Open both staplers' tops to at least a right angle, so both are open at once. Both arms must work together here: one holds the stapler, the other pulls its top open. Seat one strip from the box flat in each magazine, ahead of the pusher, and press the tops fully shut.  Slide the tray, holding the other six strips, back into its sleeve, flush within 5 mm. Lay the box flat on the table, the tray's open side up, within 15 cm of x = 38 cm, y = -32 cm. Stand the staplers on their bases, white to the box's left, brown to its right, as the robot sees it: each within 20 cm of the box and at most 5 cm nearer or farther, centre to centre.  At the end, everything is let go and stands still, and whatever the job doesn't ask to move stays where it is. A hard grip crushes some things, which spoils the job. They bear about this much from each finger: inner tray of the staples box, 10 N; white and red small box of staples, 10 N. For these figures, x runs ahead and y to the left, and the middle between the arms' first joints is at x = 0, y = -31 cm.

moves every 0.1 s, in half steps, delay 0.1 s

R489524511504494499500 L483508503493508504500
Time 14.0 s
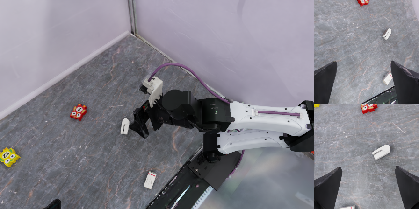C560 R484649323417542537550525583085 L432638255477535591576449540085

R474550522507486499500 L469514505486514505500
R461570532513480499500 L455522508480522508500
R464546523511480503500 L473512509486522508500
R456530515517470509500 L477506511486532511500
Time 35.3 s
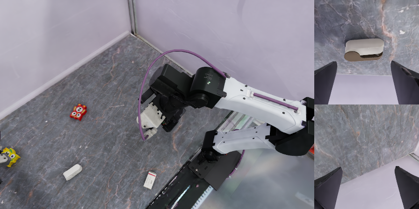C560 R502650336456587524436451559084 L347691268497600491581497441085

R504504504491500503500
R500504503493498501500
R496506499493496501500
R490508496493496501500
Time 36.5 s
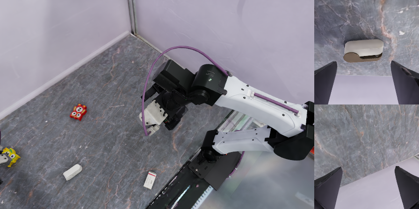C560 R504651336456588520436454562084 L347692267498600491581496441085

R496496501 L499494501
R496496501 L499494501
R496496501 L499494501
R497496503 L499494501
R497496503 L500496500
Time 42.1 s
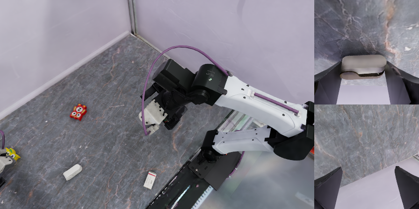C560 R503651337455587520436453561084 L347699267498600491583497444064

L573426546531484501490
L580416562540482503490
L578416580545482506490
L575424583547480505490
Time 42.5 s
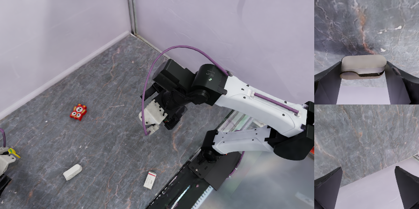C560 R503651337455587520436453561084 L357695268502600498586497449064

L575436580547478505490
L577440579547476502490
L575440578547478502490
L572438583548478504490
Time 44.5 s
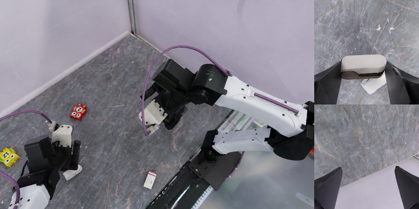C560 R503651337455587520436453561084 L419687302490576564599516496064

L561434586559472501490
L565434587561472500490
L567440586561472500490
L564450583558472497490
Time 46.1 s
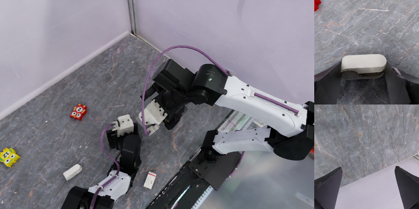C560 R503651337455587520436453561084 L463696331464529589593510534064

L532466539533488491490
L531468534530490491490
L529474530524492490490
L525474523521494490490
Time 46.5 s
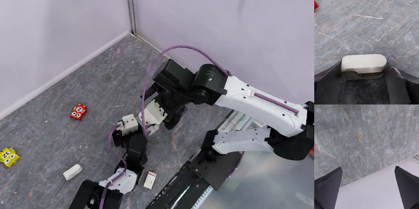C560 R503651337455587520436453561084 L465696335460522589592506539064

L521478519517496492490
L520484514516498493490
L518490516514498492490
L520494514513500493490
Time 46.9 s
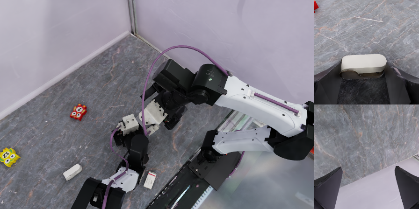C560 R503651337455587520436453561084 L466697336459519589591504541064

L520494514511500495490
L520494512509500494490
L520494512507502496490
L518494510507502496490
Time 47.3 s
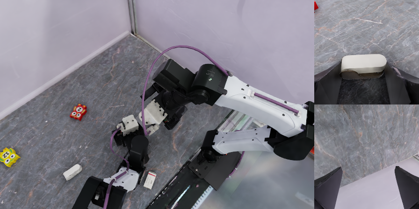C560 R503651337455587520436453561084 L466697336458517589591502542064

L518494510507502496490
L521494510507502496490
L517494509504502496490
L515494507
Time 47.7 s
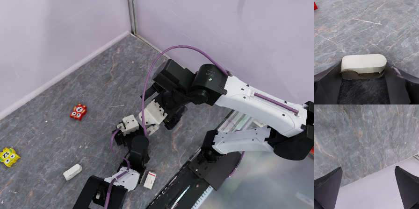C560 R503651337455587520436453561084 L466697337458516589591501542064

L511494503
L508494503
L506494503
L503494503
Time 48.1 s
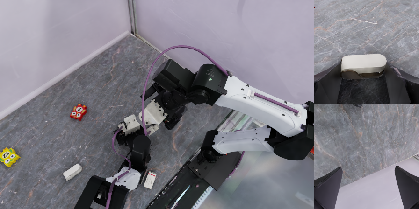C560 R503651337455587520436453561084 L468697337459516590591500542064

L500494503
L500494503
L499494501
L499494501
L499494501
L499494501
L499494501
L499494501
L499494501
L500494500503500500521
L500494500503500500521
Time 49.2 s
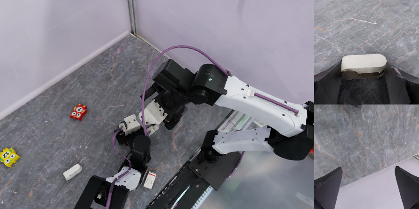C560 R503651337455587520436453561084 L468697337459517590591500541065

L500494500503500500518
L499494501
L499494501
L500496500
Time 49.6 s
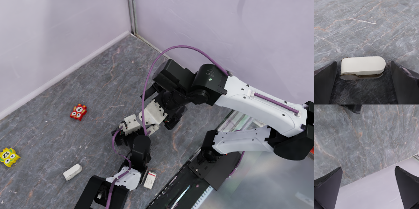C560 R503651337455587520436453561084 L468697337460516590591500541084

hold
L499474499
L499452499
R496512470490492498493 L497432497
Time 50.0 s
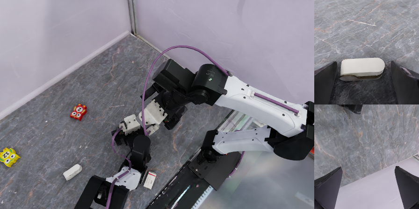C560 R503651337455587520436453561084 L468696338460515590591499541084

R491524442479484495493 L497414497
R491528436476484495494 L497426497
R491538419468480492491 L490438487494500503500
R494546411462480492491 L483448480489500503500
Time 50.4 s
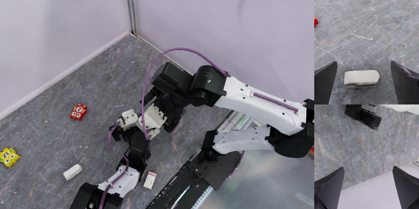C560 R502652332455588514433456559076 L468684338460513591591496541084

R497546417463482491494 L482458478489500503500
R499552412462480489491 L468466461482508501500
R499552412461482488492 L449484444475514500500
R499552412463482488494 L437504435469516499500
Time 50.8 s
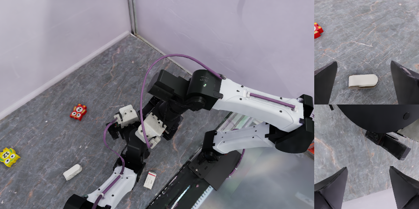C560 R500656322456590498426465558064 L468675336462515591592497538084

R497554405461480488491 L433504440466518497500
R495556402459478489492 L444508445463522494500
R493548415462482492494 L461520451465522495500
R490550412460480494494 L463530450462524495500
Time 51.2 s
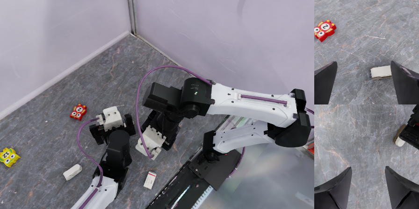C560 R500663311463591481418478553054 L458671329469526592595500532084

R487550409459480495494 L463538444459524495500
R487548412462480495500 L466540444459522495500
R487550409462480495500 L474534456468516498500
R486550408462480495500 L491528467477512500500
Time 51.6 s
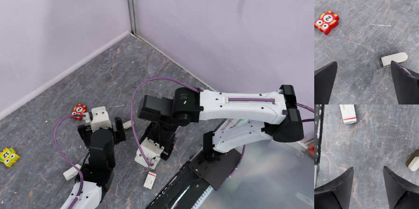C560 R498670301469589466413488548048 L452672324479538590597501523084

R487550409463482497500 L499528476484508501500
R489552414465484495500 L497522480487504501500
R489548422469486497500 L493518484490502501500
R490542429472488500500 L492516483491500503500
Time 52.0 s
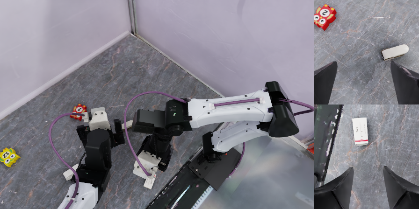C560 R497678290475585453409496541048 L452674322483543588598501519084

R493534438475490500500 L490512487494500503500
R495524449477494500500 L490506490
R498522460482496498500 L493500496
R502524468484496498500 L494496500
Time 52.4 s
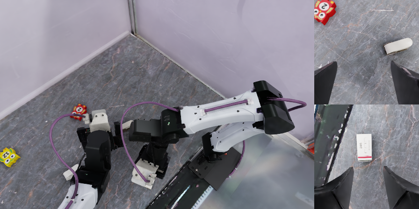C560 R495683284477581446407498538048 L452676320483546587598503518084

R509526472487496496500 L499496501
R510526473487496496500
R510524476487496496500
R510524476487498496500
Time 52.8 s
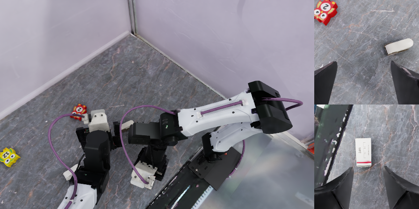C560 R494686283477580445407499537048 L451676320483546587598503518084

R510522476487496496500
R512516478489498497500
R512510478490496496500
R515508478490496496500
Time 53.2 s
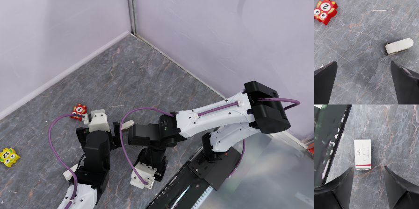C560 R494689283476580444407499537048 L451676320483546587598503518084

R516506479490496496500
R514506480490498496500
R514506480490498496500
R514504483492498494500
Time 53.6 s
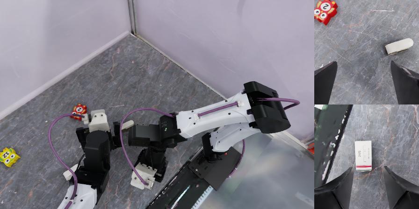C560 R494689282477579444407499537048 L451676320483546587598503518084

R510500487493498496500
R504498493
R503500497
hold
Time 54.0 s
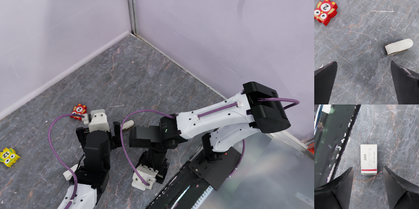C560 R495689280479578441407502536048 L451676320483546587598503518084

hold
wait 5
R499516501
R494528500
R494528500
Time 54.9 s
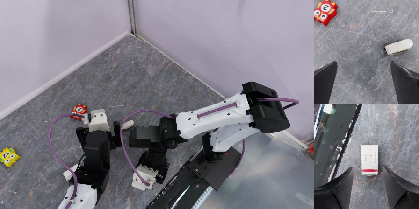C560 R496690280480578440407503536048 L451675320483546587598503518084

R489524500
R486516500501500507500
R486516500501498507500
R489512500503500506500
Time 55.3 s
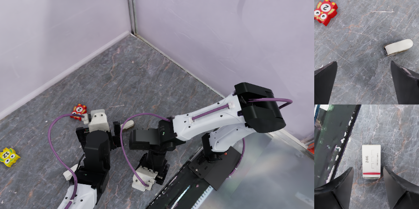C560 R496695280481578440407505536048 L451675320483546587598503518084

R489512500503500506500
R489512500501500507500
R490516501
R490516501
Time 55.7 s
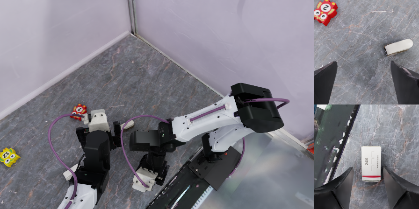C560 R496697280481578440407505536048 L451675320483546587598503518084

R489510503
R489502503
R489500503
R491498503
